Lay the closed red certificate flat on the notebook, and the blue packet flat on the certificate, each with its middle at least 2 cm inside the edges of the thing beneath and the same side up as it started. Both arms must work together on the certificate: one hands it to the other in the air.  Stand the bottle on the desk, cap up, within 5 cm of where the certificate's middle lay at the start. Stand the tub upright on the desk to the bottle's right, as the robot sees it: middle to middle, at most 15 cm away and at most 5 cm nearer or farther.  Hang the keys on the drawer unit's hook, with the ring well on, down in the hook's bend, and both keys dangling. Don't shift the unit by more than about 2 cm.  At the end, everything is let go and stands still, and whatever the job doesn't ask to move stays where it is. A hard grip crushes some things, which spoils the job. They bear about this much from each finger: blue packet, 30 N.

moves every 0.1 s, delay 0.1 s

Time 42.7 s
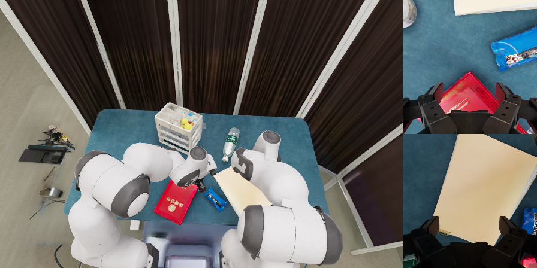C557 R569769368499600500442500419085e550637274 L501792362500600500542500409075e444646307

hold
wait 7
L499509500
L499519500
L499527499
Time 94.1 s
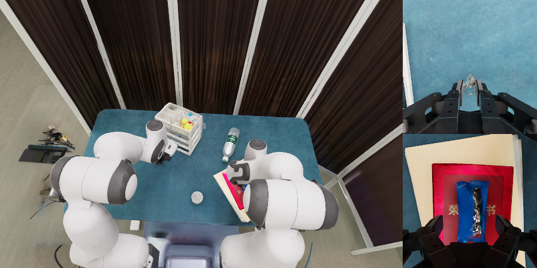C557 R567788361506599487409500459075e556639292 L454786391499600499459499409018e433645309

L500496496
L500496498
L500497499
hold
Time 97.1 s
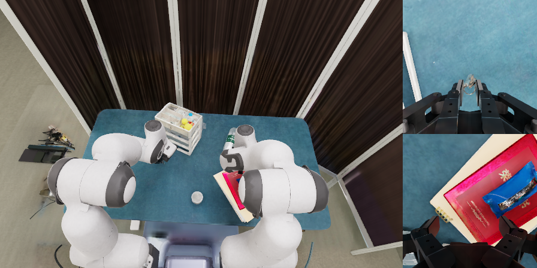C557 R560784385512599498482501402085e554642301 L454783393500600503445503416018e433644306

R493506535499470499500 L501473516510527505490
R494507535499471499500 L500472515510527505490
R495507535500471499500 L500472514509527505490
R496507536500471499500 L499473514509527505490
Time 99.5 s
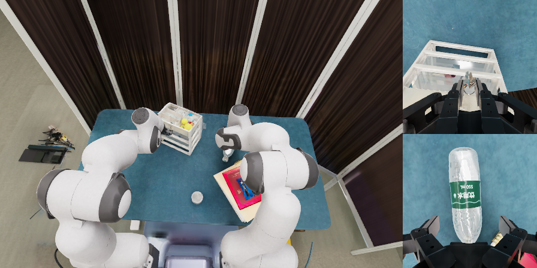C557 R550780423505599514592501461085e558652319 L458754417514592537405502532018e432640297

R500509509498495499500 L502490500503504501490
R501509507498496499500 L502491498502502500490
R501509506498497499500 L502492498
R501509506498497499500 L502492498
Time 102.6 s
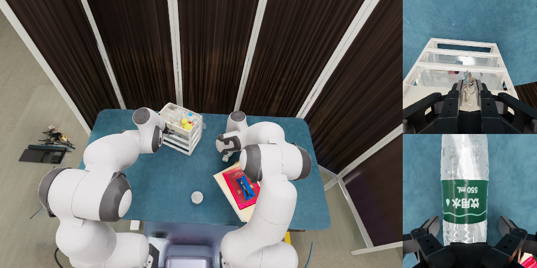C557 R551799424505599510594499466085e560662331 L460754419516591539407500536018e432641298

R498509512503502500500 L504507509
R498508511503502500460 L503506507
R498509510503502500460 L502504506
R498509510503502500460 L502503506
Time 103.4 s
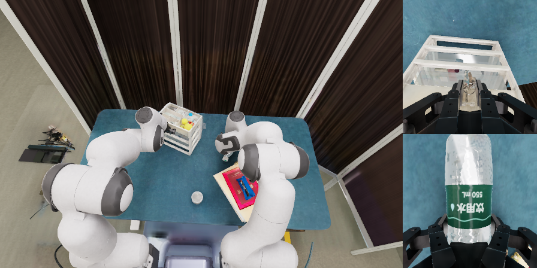C557 R550799427505599512594499465055e559663332 L462756421516591539407501536018e432642301

R501486503500501501460 L502505504
R501479503 L501505503
R501478502 L501504503
R500473501 L500504503
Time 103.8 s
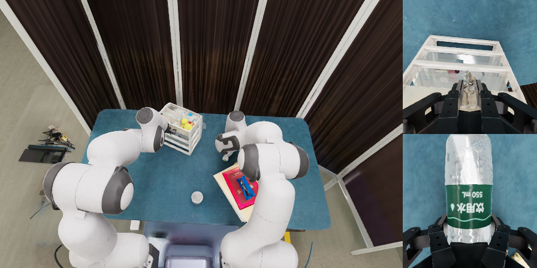C557 R550799427505599513594499465055e559663332 L462757421516591539407501536018e432642302

R500470499 L500503503e494502505
R500467497 L500503503e494502505
R499466496 L499503503
R499466495 L498503503
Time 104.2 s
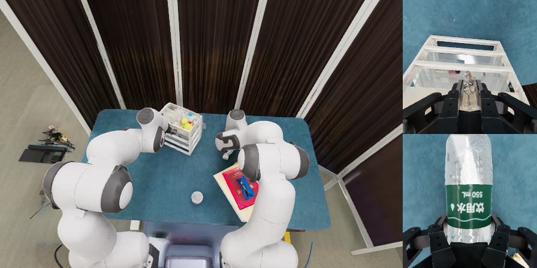C557 R550796429506599513593500464055e559662331 L463757422516591539407500536018e432642303

R499467494 L498503503
R500468494 L499503502
R500469493 L499503502
R500472493 L500502502
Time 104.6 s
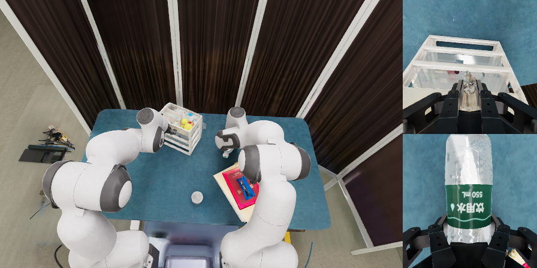C557 R550793429506599514593500463055e559661330 L462758422515591539407500536018e431643304

R500475493
R499478492
R499479492
R499480492
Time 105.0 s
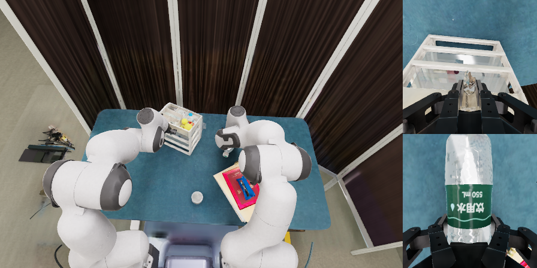C557 R550791429506599513593500463055e559660329 L462758422515591539407500536018e431643304

R500481493
R501485494
R501492494
R501498495
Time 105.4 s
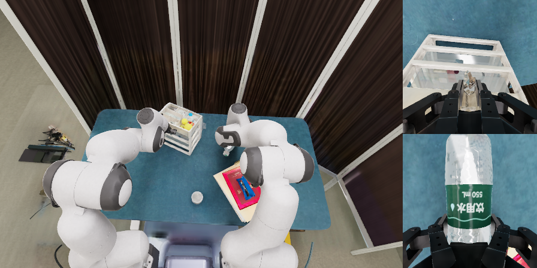C557 R550786428505599513593500464055e559657326 L462758422515591539407500536018e431643305

R500503497
R499504500
R499503502
R499502504
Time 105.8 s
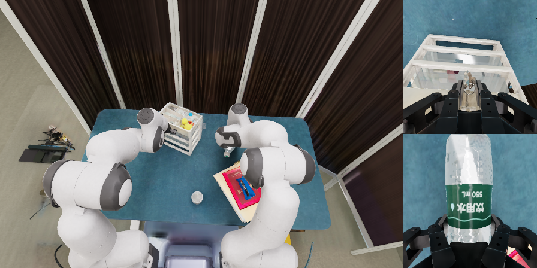C557 R550786426505599512593500464055e559656325 L462758422515591539407500536018e431643305

R499501505
R499501505
R499501505
R499501505
R499501505
R496487500497501502490 L500500499500500501524
R492474495493501504490 L500500499500500501524
R493474494493501504490 L499500499500500500524
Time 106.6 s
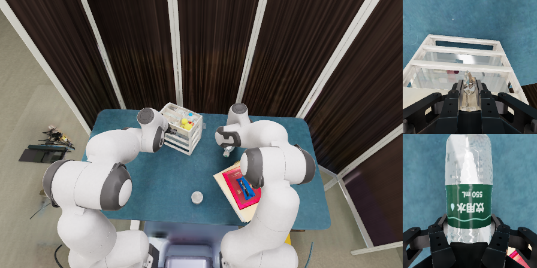C557 R549785427503599511593501464055e559656325 L462758422515591539407500536022e431643305

R494463490490501504490 L499500499500500500516
R494457485488501505490 L499500499500500500508
R493452481486502506490
R495462485490501504490
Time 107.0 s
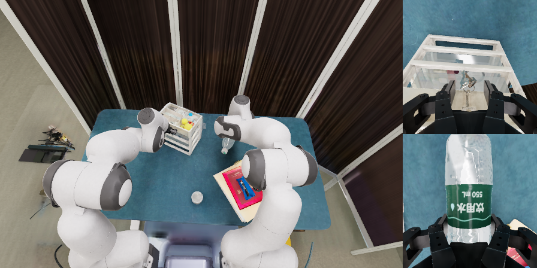C557 R546776425497600502592503462055e560654322 L463758422515591539407500536042e431643305

R493462483489501504490
R490463479487501505490
R487460476485502506490
R483459472484502507490 L498498494
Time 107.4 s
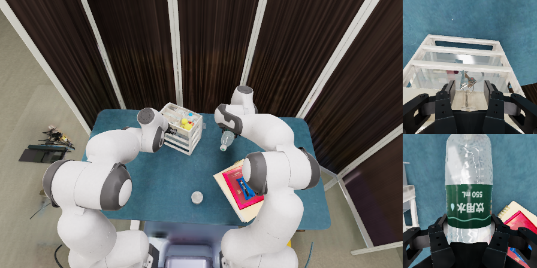C557 R543765422491599492591505459055e559652319 L462758422515591539407500536042e431643304

R480460468483502508490 L497496489
R480465467484502508490 L496494486
R478473464484502508490 L495486482
R476480461484502507490 L494480479
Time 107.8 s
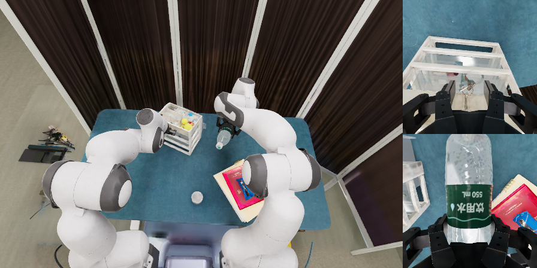C557 R536755414482596478590507456055e559650317 L461758421515591539406501535042e431642303

R474484458483502507490 L494476477
R472488456483503507490 L494473473
R471491456484503506490 L493471471
R471493455484504505490 L493469470
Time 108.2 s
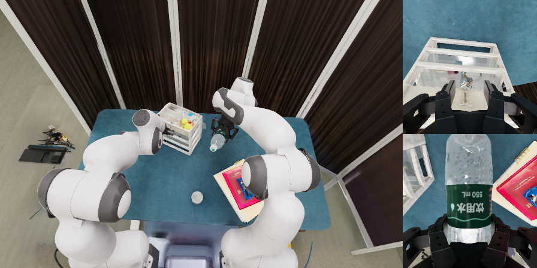C557 R526751405473590465589510455055e558650316 L460753417515590540406500535042e432640296

R481495464487504503490 L495477475
R481496461487504502490 L496485481
R480496458486504503490 L498494487
R475496453484505503490 L499499490
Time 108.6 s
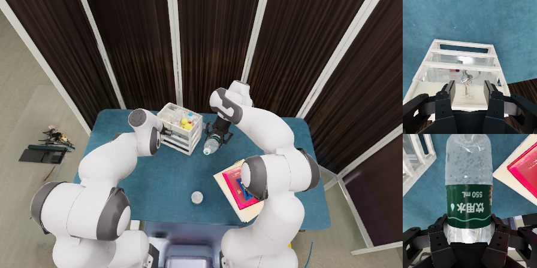C557 R518751397466583456587511452055e557650316 L458746413515590541406500535042e434638287

R482496461487504502490 L500501493
R481495460487504501490 L500500493
R479494457486504502490 L500499495
R475493452485504503490 L500498496
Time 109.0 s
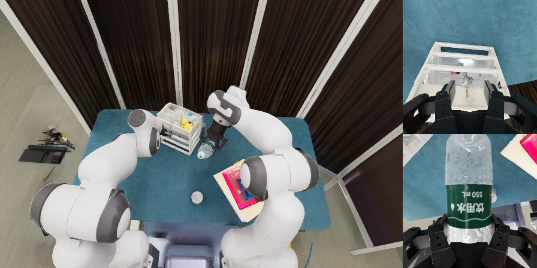C557 R510751389460576449585511449055e557649316 L458746411515591540406500535042e434638286

R482494460488503501490 L500498498
R481494459487503501490
R479494457486503502490
R475493452484504503490
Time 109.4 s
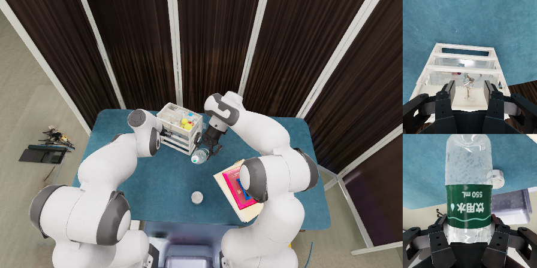C557 R503751380454568443584511447055e556649315 L458746410515591539407500536042e434638285

R482494460487503501490
R481495459486503501490
R478494457485503502490
R474493452484503503490
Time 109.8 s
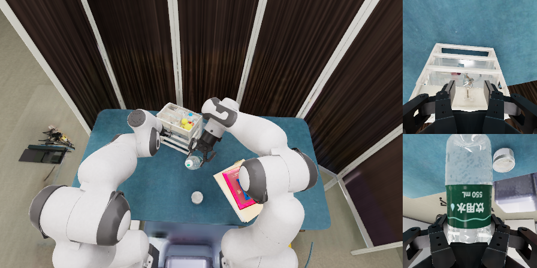C557 R495751372449559437582511444055e555649315 L458746410515591539407500536042e434638285

R481494460487502501490 Le494500502
R481499460486502501490 Le493500502
R480504459484502502490
R477507457482503504490
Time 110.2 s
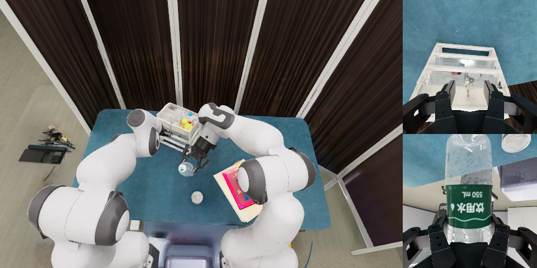C557 R487751363445549433580510441055e555649315 L458745410516591539407500536042e433638285

R477517457480502505490 L500502501
R477526460480502506490 L499502501
R478533465480502506490 L499502502
R480539469481502507490 L500502502
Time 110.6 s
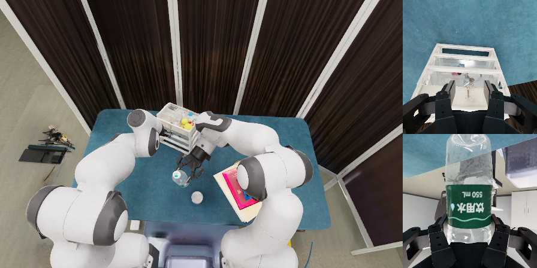C557 R480755353440536428578506438055e555652319 L458746410515591539407500536042e433638285

R481542472482502508490 L500501502
R483541475483502508490 L501501502
R487541481486502506490 L500500502
R491540486490501504490 L500499502
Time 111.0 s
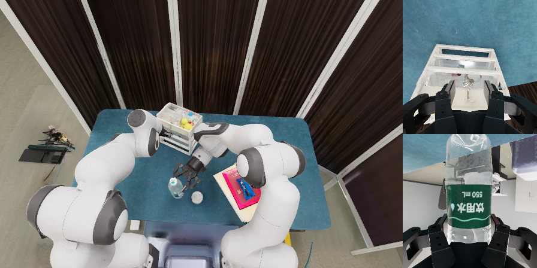C557 R475768346436521426576503435055e556660330 L458746410515591539407500536042e432638285

R495530492493500502490 L500499503
R496520496495499501490 L500499502
R498510497496498501490
R499505496497498500490
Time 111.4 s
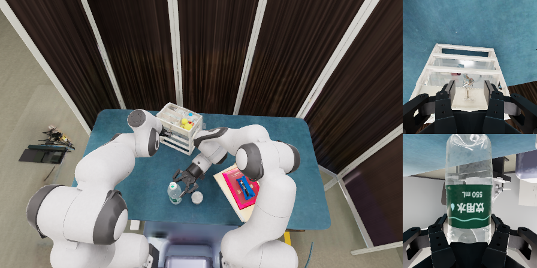C557 R473777345434516427574501433055e557668337 L458746410515591539407500536042e432638285

R500503495497497500490
R501502493497497500490 Le495500502
R501501492497497500490 Le495500502
R501501492497497500490
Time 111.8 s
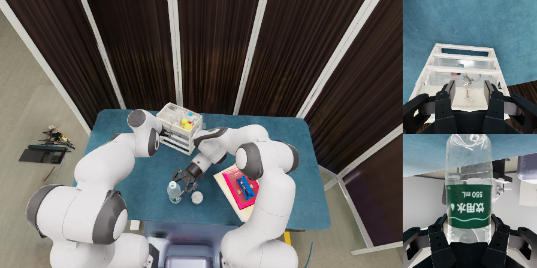C557 R473778346434516427574502433055e557669338 L458746410515591539407500536042e432638285

R502501491497497500530
R502501491497497499530
R502501492497497500530
R502502494498498499522
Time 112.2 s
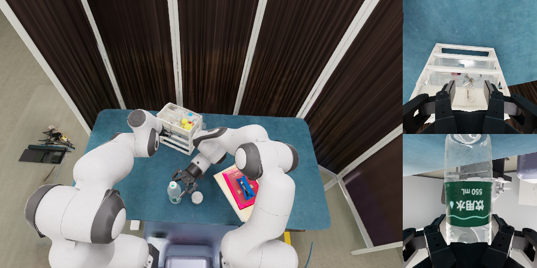C557 R472777345434515426575502434067e557670338 L458746410515591539407500536042e431638285

R503503497498499499514
R503503499499499499505
R503503500
R502502501
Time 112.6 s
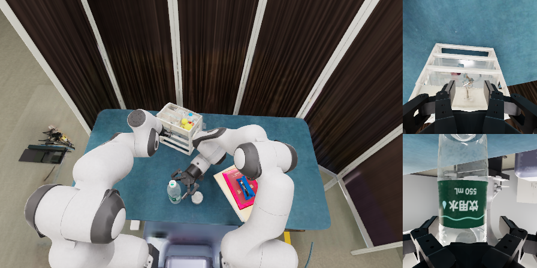C557 R473778343435513425576500435085e556670338 L458746410515591539407500536042e431638285

R508499510
R514496519
R521495527
R523494531
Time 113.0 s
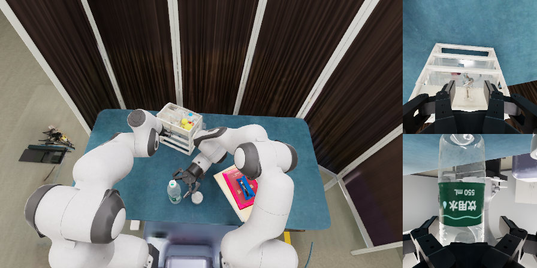C557 R475778346436514424577501436085e557671339 L458746410515591539407500536042e431638285

R517495524
R512489517
R507484511
R505481507
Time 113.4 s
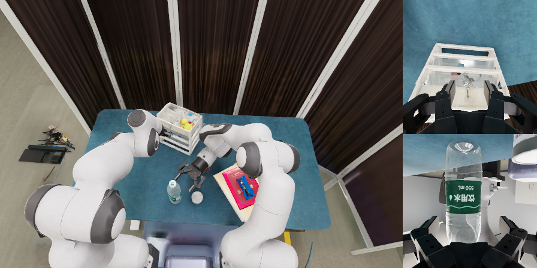C557 R481776353436514425576501435085e559671339 L458746411515591539407500536042e431638285

R503484505
R504484504
R504484503
R504484503
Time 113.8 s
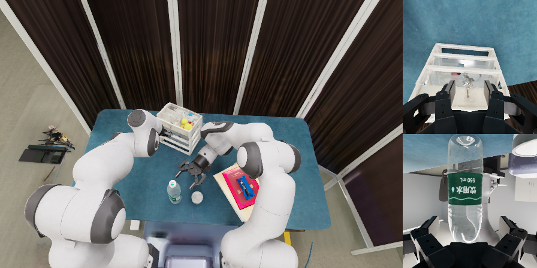C557 R482773354436513424576501436085e559671339 L458746411515591539407500536042e431638285

R504483503
R504483503
R504483502 Le494500501
R504485502 Le494500501
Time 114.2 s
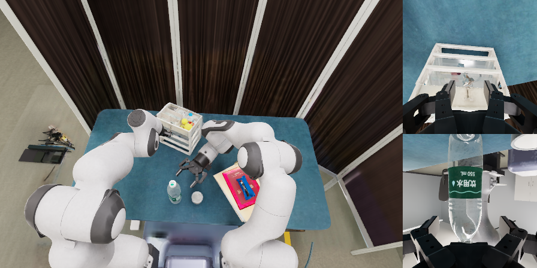C557 R483770355436513424577501436085e560670338 L458746411515591539407500536042e431638285

R503488501
R502490500
R501492499
R501492499
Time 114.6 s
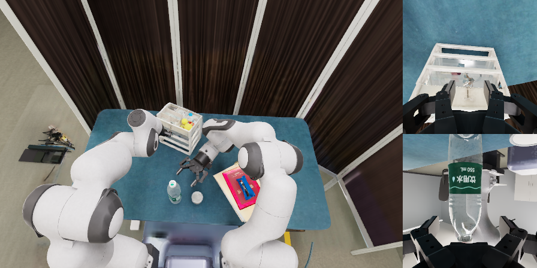C557 R483769356436513424577501436085e560669337 L458746410515591539407500536042e430638286

R501493499
R501493499
R501493498
R501495497
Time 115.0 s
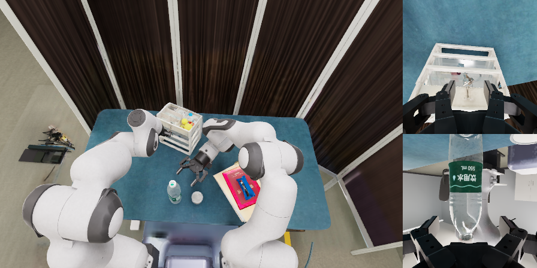C557 R483768356436513424576500435085e560668337 L458746411515591539407500536042e430638286

R501497496
R501500496
R500501497
R499502499
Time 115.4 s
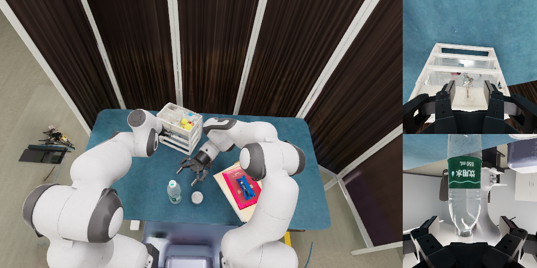C557 R484766356436513424576500435085e560667336 L458746411515591539407500536042e430638286

R499502500
R499502501
R499502502
R499502502
R499502502
R499502502
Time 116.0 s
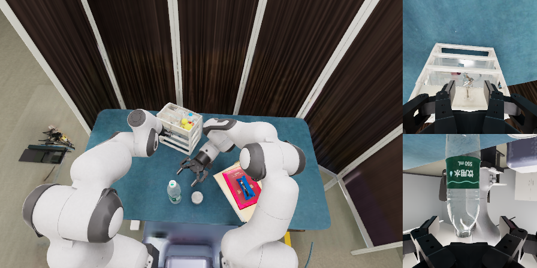C557 R484767355436513424576499435085e560667335 L458746411515591539407500536042e430638286

R499502501
hold
hold
hold
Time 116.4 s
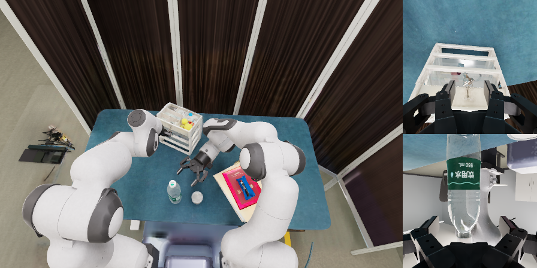C557 R484767356436514425576500435085e560667335 L458746411515591539407500536042e430638286

hold
hold
hold
hold
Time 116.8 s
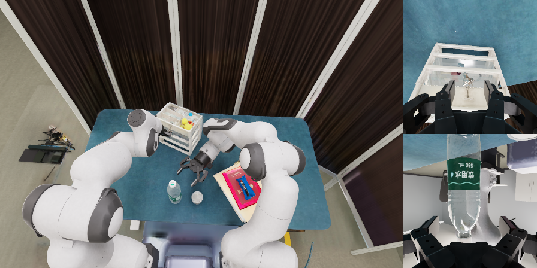C557 R484767356436514425576500435085e560667335 L458746411515591539407500536042e430638286

hold
hold
hold
hold
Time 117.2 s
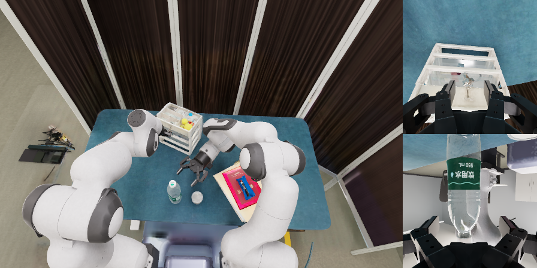C557 R484767356436514425576500435085e560667335 L458746411515591539407500536042e430638286

hold
hold
hold
hold
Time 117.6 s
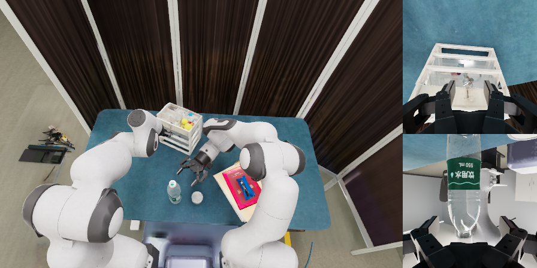C557 R484767356436514425576500435085e560667335 L458746411515591539407500536042e430638286

done
